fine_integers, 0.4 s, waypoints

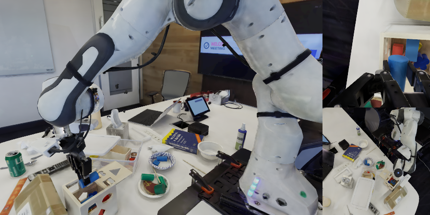R 426 417 198, -25 -4 -97, 96 13 -26, 29. Camera -97 557 635, 69 -65 -33, -68 -74 3
42567,41703,19780,-19472,-22299,2963,2940

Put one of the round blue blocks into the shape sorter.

43093,41780,14866,-19465,-22312,2913,16
